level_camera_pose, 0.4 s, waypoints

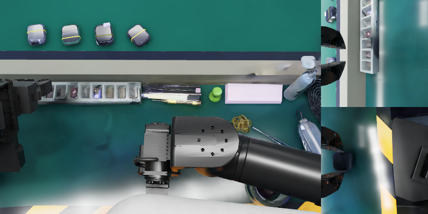R -2 831 105, 0 100 0, -100 0 4, 38. L -284 758 297, 0 83 55, -100 0 0, 24. Camera 864, 0 95 30, 100 0 0
R500708276500600500400500504038 L429689324500583555400500500024

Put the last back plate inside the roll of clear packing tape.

R499702276500600500400500505030
